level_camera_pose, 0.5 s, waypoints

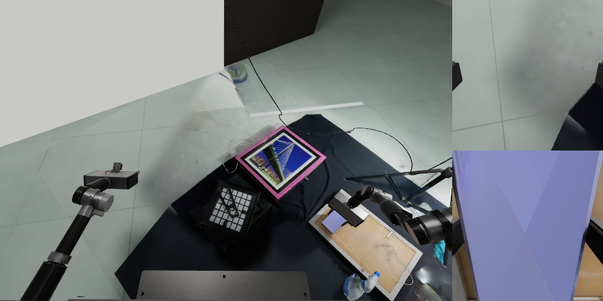R 563 1055 404, 0 100 0, 63 0 -78, 71. L -406 764 488, -1 70 71, 100 3 -2, 82. Base. Camera 1124, 1 78 62, 100 -1 0
R641764351500600500563500422071 L398691372499570571600503498082 B500500500

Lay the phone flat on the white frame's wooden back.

R641765351500600500563500422057
